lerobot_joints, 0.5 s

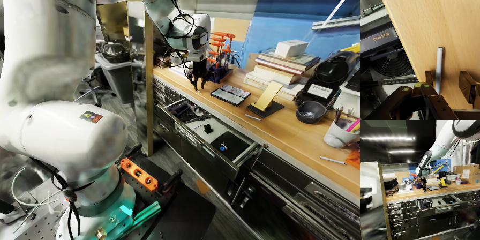R joints 23 31 -16 -100 7 130 130, 654 99 19, -1 -3 -100, 81 -58 1, 35. Camera -12 -297 429, 59 48 -65, 62 -79 -3
{"j1.pos": 23.1, "j2.pos": 30.8, "j3.pos": -15.8, "j4.pos": -100.2, "j5.pos": 6.8, "j6.pos": 129.7, "j7.pos": 130.0, "grip.pos": 41}

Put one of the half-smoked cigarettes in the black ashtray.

{"j1.pos": 22.5, "j2.pos": 31.0, "j3.pos": -14.9, "j4.pos": -101.7, "j5.pos": 8.6, "j6.pos": 131.8, "j7.pos": 128.9, "grip.pos": 42}
